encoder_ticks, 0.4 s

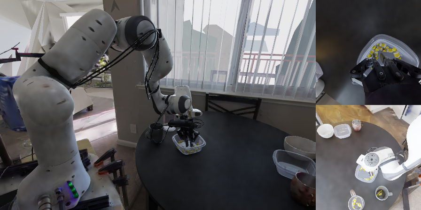R joints 9 48 -5 -108 -22 155 8, 615 17 41, 5 -23 -97, -31 92 -23, 25. Camera 21 -518 611, 53 76 -38, 82 -57 1
2155,2590,1988,819,1802,3812,2140,25

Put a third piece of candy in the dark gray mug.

2180,2623,1961,830,1785,3851,2173,25
